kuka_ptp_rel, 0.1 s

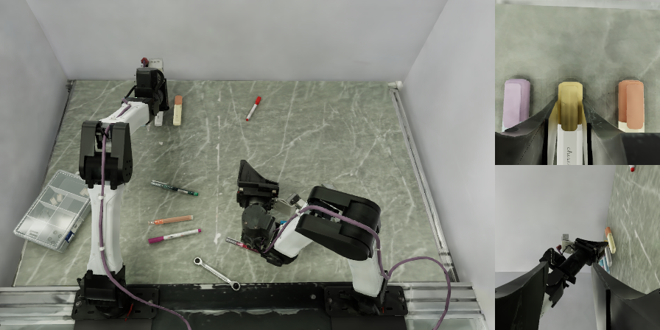R joints 64 113 35 77 71 90, 306 -12 131, 99 -12 -1, -1 -1 -100, 45. L joints -5 143 108 -2 -6 -4, 639 268 19, 81 3 -58, 4 -100 1, 23. Camera -180 15 950, 52 -3 -85, -2 -100 3

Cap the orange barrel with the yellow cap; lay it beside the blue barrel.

R: GRIP(43.9)
L: PTP_REL {A1 0.00, A2 0.08, A3 0.13, A4 -0.03, A5 0.00, A6 0.01}
L: GRIP(0.0)
